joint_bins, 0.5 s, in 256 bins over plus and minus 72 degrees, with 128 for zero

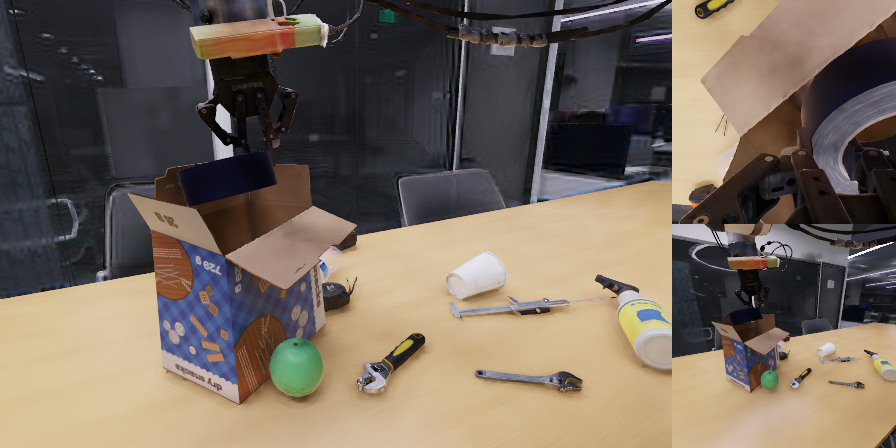R joints -114 -34 127 -67 14 96 20, 629 313 336, 16 -16 -97, 2 99 -15, 28. Camera 62 437 408, 88 -37 -29, -40 -92 -2

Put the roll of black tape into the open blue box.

119 119 131 144 133 121 129 1
